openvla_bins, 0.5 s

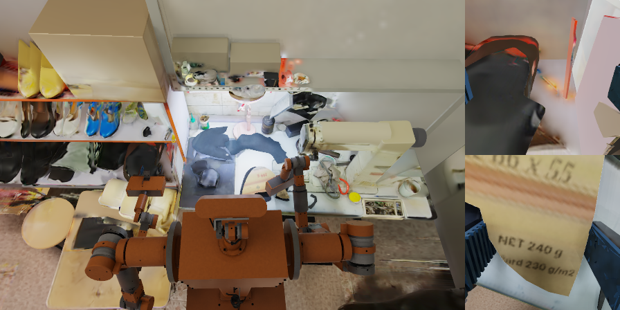R 232 177 1379, 4 49 87, 89 -42 20, 59. L -392 69 1381, 0 -64 77, 100 0 1, 88. Camera 1323, -1 -49 -87

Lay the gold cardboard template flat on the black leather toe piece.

127 130 135 128 128 128 153 128 128 128 128 128 128 255
